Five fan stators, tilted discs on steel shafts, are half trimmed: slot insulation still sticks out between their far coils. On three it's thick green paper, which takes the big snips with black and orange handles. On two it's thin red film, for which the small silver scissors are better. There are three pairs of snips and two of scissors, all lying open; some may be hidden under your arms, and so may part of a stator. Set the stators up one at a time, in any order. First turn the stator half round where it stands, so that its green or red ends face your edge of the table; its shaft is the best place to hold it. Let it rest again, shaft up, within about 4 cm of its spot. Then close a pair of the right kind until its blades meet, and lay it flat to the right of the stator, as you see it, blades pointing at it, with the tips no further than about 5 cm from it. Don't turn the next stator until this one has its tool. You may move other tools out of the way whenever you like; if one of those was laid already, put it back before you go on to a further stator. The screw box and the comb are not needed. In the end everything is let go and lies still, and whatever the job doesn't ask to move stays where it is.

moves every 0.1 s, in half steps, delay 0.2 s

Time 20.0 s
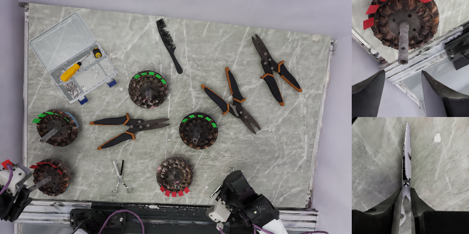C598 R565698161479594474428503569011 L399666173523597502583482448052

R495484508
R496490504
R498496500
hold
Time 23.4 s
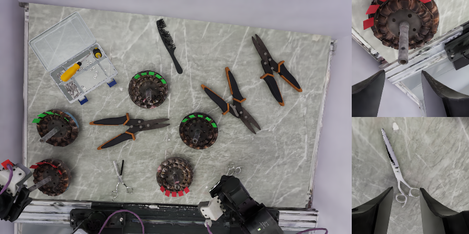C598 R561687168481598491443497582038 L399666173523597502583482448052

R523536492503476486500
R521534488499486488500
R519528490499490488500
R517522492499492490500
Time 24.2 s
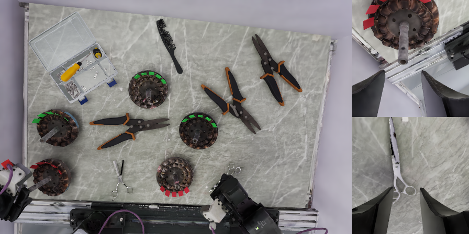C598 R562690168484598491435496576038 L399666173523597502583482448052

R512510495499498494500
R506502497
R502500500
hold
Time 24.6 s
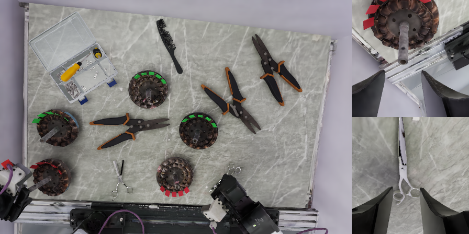C598 R564692167488599490433499574038 L399666173523597502583482448052

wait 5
R500514496498500500500
R499532492496502500500
R499542490
R499546492
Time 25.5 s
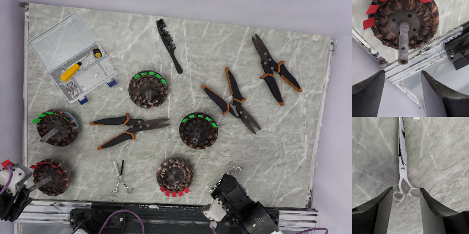C598 R565693167488599491433499574038 L399666173523597502583482448052

R494536499
R492528503
R492520503
R492514501
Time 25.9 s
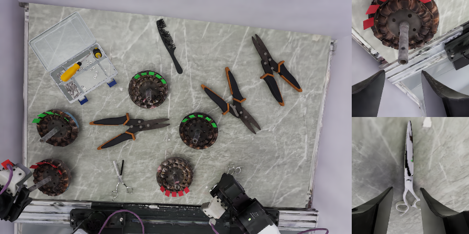C598 R565699166489599489433501574038 L399666173523597502583482448052

R494510499
R496508498
R498506496
R499506494
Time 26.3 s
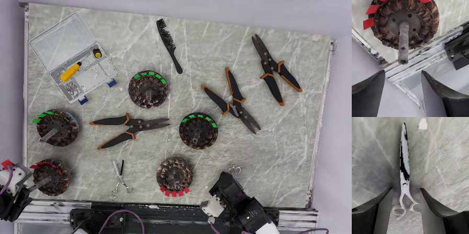C598 R564700167488599490433499574038 L399666173523597502583482448052

R499506494496504498500
R499506494
R499504494
R499504494
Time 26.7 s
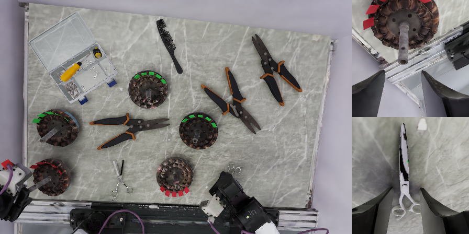C598 R565700167489599490433500574038 L399666173523597502583482448052

R499504494496500500462
R497504494496500500462
R498504496496500500475
R498504496496500500489
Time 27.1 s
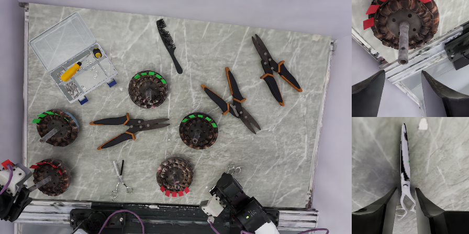C598 R565700166489599490434501575011 L399666173523597502583482448052

R496504496496500500489
R496504496496500500489
R496488498
R498472496
R496472498
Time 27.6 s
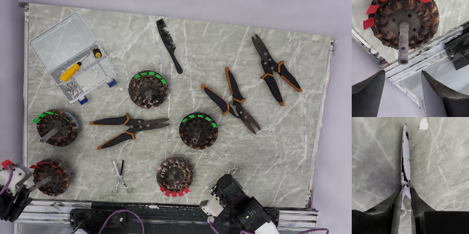C598 R565700166490599490434501575011 L399666173523597502583482448052

R494472501
R490476505
R491478507503498506490
R489480509505498506490
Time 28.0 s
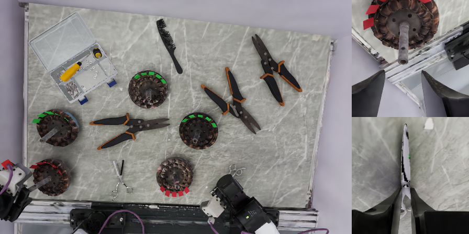C598 R566700165491599487434504575011 L399666173523597502584482448052

R489480509505498506490
R489480509505498506490
R493486507
R496494502
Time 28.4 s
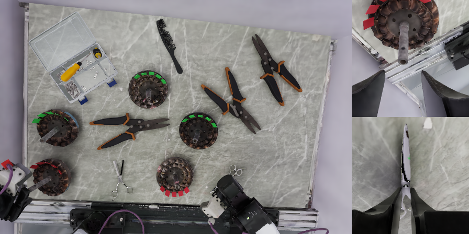C598 R565698166490599488434502575011 L399666173523597502584482448052

hold
hold
hold
hold
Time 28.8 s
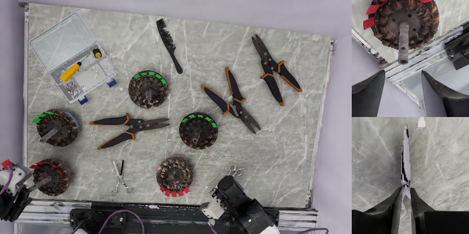C598 R564697166489599489434501575011 L399666173523597502584482448052

R500490500500502500490
R498476500
R492468505500520500490
R487462507500536500490
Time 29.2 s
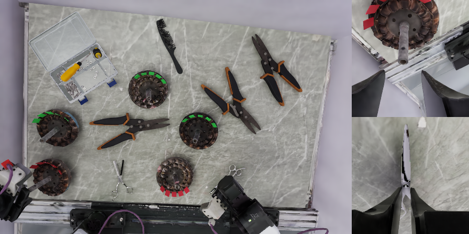C598 R565696166489599488434502575011 L399666173523597502584482448052

R479474510500570498490
R471484511498598498490
R471500513496608498490
R471512519496608500490
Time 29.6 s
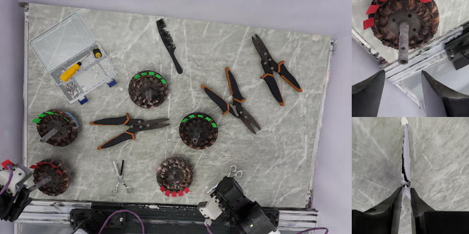C598 R560691167486599492456501590011 L399666173523597502584482448052

R480528520500588500490
R482536522502568500490
R488540519506544499490
R495546514506528497490
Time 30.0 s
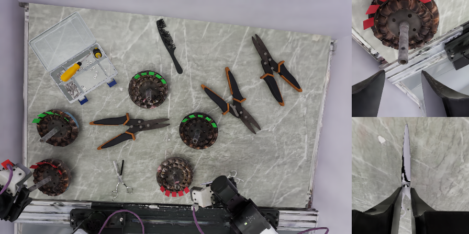C598 R557693168483598495492504600011 L399666173523597502584482448052

R501542510506518495490
R505536508504512496490
R505528510504510496490
R507526507504508496490
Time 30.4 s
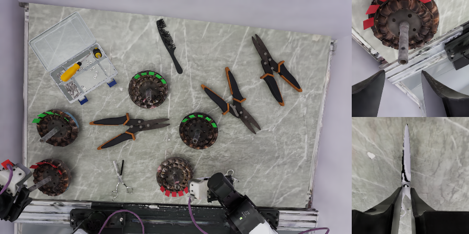C598 R556696169482598496499504600011 L399666173523597502584482448052

R510522505504508496490
R512522503503506494490
R512520503503506494490
R510518505503506494490
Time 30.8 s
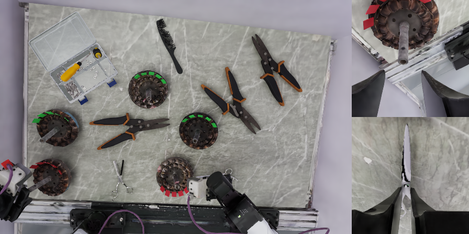C598 R556697169482598497500503600011 L399666173523597502584482448052

R510518505503506494490
R512518503501506494490
R510516503502506496490
R506510501
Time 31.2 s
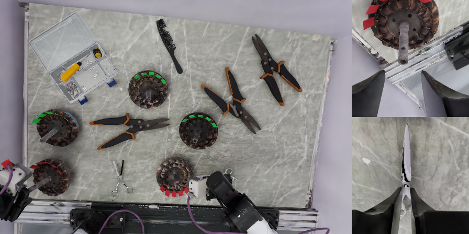C598 R556699170483598498501502600011 L399666173523597502584482448052

R502502504
hold
hold
hold
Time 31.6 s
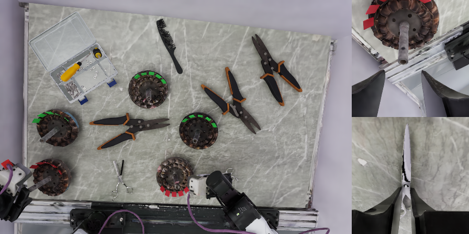C598 R557700170484599499502501600011 L399666173523597502584482448052

hold
R500498500500500500523
R500498500500500500523
R500500500500500500521
hold
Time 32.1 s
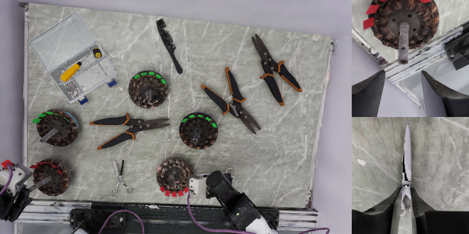C598 R557700170484599499502501600032 L399666173523597502584482448052

hold
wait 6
R498482500 L504522500500498502500
R494464501 L508542499500496504500
R488440505502498500500 L514568501500496504492
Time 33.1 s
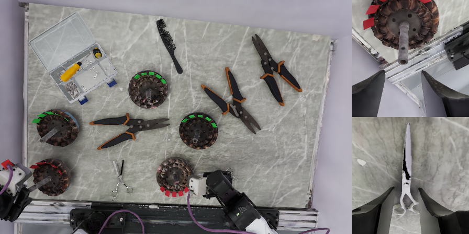C598 R557700170484599499502501600033 L399666173523597503584482448052

R481416516504496500500 L513582507503496506492
R467400539512484495500 L505570514503498508493
R459396556517474486500 L502554518505500508500
R442398577522462472507 L494528519505500508485
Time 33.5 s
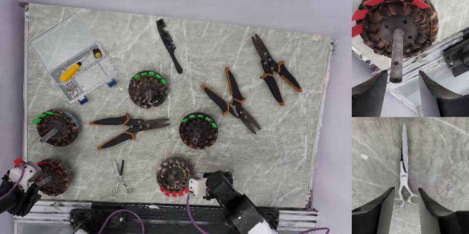C598 R554691173484599501502500600033 L403677171524597501585479451045

R436408592525452460507 L493516513505500506486
R434418598524448450512 L497508508502502504461
R440418600523446446508 L500506504500502502470
R452422591519450446509 L502506502500502502482
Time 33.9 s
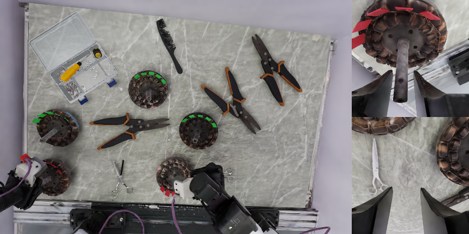C598 R540676188492599512483487598041 L402680173522598504585483451019

R461428582517452446500 L502506502500502502486
R475446564512458449500 L502506502500502502486
R485458556506462451500 L502506502500502500486
R499480538500470456500 L508496503497500512490
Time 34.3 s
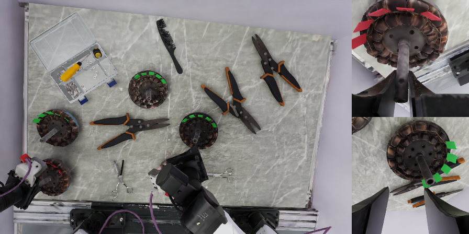C598 R528665204507597523460481590050 L402680172521598504585484451016

R509496529495476462500 L516486503496500522490
R519508512491484469500 L522478502493496531490
R520510504492488477500 L520472502493488535490
R518504500495492484500 L510468499494464527490
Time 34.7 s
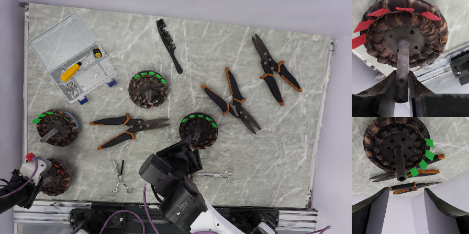C598 R525665210519595525449488585050 L404679173513599502585490448016

R514498501497494488500 L500464496498444522490
R510496501499496490500 L491462493501408516490
R510496501499496492500 L492460495505380512490
R508496501499496492500 L494460499513360511490
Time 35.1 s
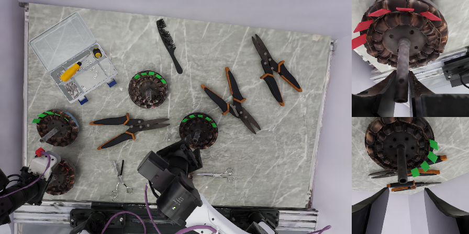C598 R526666210522595523447492584050 L408678174505600499593495464016

R508496501499496494500 L494462503519348512490
R506496501499496494500 L497462508524344518490
R504496502 L501466510526342520490
L505476506522340520490
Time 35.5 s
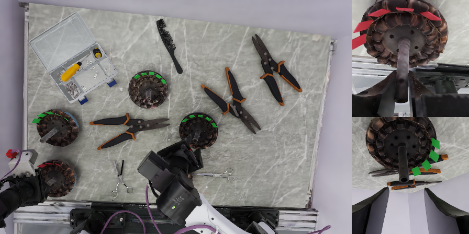C598 R527666210524594523446494584050 L409676172500600503596499529016

L504482502518338521490
L496486502512338521490
L488488505510338521490
L479490508505338516490
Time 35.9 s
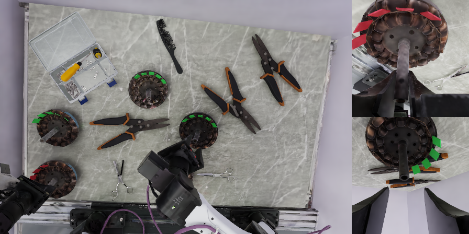C598 R527665210525594523445494583050 L413675171488599503544503590016

L474494506503338510490
L468496501504342500490
L462500499505346490490
L456496498511360487490
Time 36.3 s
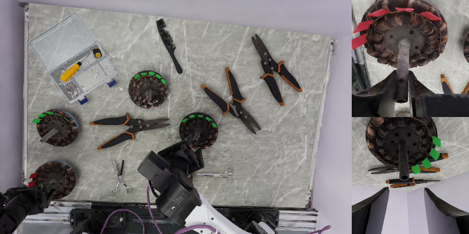C598 R527665210525594523445494583050 L412677173488599493473504596016

L458492504517374485490
L469490509517402488490
L477496510517422488490
L485504509511448493490
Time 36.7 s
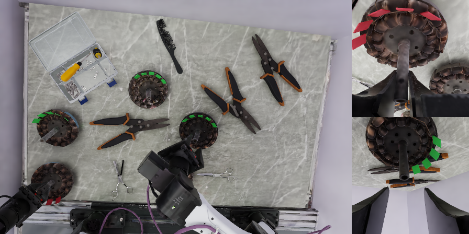C598 R527665210525594523445494583050 L407678172498600494427502568016

L489512507507466493490
L491508507506480497490
L494506505504486498490
L494506505504490498490
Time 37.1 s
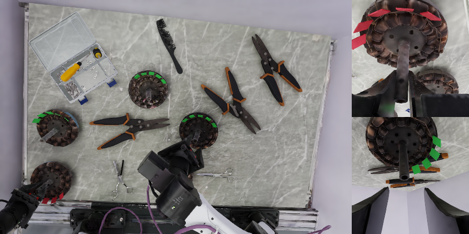C598 R527665210525594523445494583050 L406679173501600496415503553016

L494506505502492498490
L494506505502494498533
L494506505502494498533
L494506503502494498529
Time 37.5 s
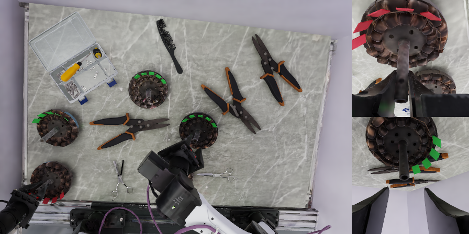C598 R527665210525594523445494583050 L406679173501600497414502551018

L494504499
L495502494
L497500494
L499498494
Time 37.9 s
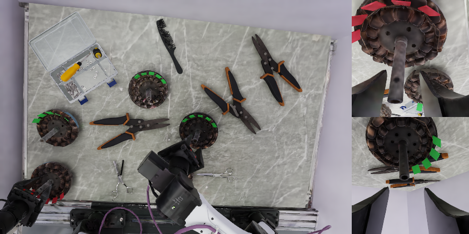C598 R527665210525594523445494583050 L406680174502600499413503549047

L500498496
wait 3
L500482498
L500466498
L500444500
L498424502
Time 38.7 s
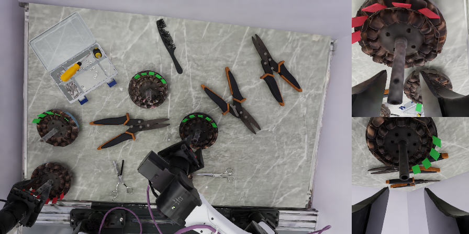C598 R527665210525594523445494583050 L406680173503600499413504549047

L506428501500508502500
L518440496500514502500
L541462492502540502500
L558474493506562503500
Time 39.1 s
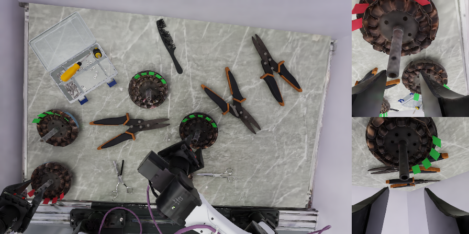C598 R527665210525594523445494583050 L405671174502600499413502549047

L580492495513598507500
L600512491515622507500
L613530488515638509500
L612534492519646512500
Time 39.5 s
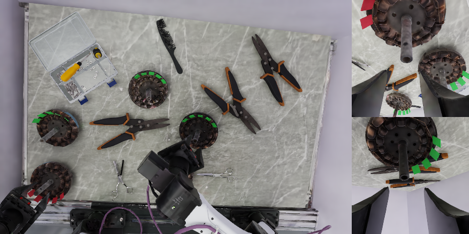C598 R527665210525594523445494583050 L417670172501600502441499581047

L604532497524648518500
L600534499524648520500
L597534502524646524500
L597536502522644526500
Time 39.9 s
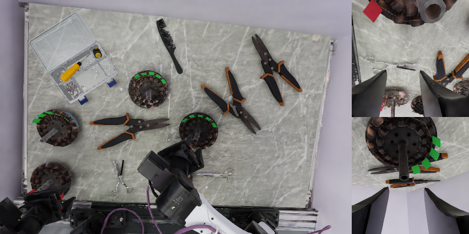C598 R527665210525594523445494583050 L432675169499600509500491600047

L593536504523638530505
L589536504523634534505
L579534507523620534500
L569532510523606534500
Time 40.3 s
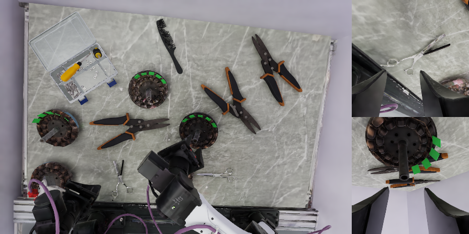C598 R527665210525594523445494583050 L451682166499598519575488565052

L556530515523586530500
L550530520523574528500
L536536521520554520500
L526538522517538515500
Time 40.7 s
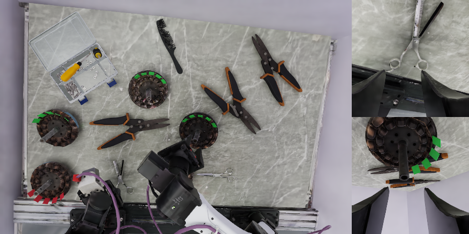C598 R527665210525594523445494583050 L461687164497596526598497521052

L514532523515522509500
L510524523514512505500
L510512523512508501500
L510506519512508499500
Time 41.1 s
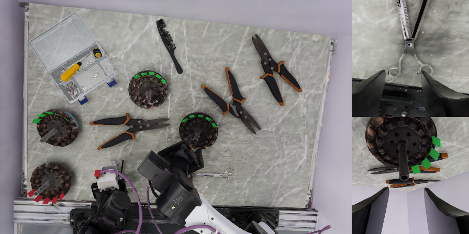C598 R527665210525594523445494583050 L462692164494596528599503511052

L508502517510506499500
L505502514508506499500
L505500512508506499500
L505500512508506499500
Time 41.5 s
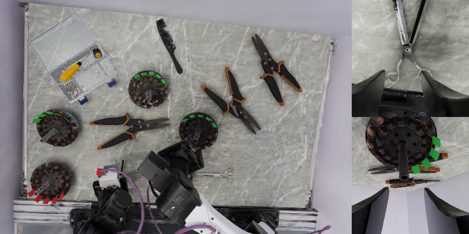C598 R527665210525594523445494583050 L463693165495595529599502510052

L503500510506504499500
L505498508
L502498504
hold
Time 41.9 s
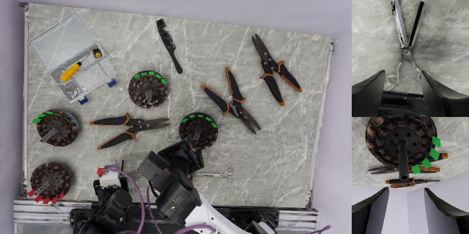C598 R527665210525594523445494583050 L463693167495595532600502508052

hold
hold
hold
hold
